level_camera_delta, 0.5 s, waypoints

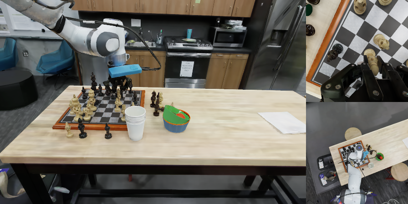R -156 391 737, 0 100 1, -86 1 -51, 25. Camera 467, 2 49 87, 100 -3 0

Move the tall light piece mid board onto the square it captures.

R499480497499500500475
